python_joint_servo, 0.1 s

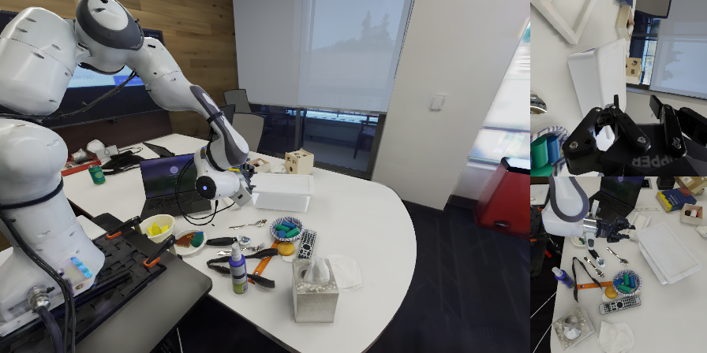R joints 17 41 -37 -132 150 114 -64, 613 -150 220, 91 16 -38, 37 9 92, 55. Camera -55 -627 654, 75 47 -46, 52 -85 -2
arm.servo_j([0.300, 0.723, -0.647, -2.308, 2.617, 1.983, -1.123])
arm.gripper.move(0.055)

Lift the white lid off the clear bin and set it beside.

arm.servo_j([0.194, 0.889, -0.534, -2.204, 2.719, 1.840, -1.175])
arm.gripper.move(0.056)
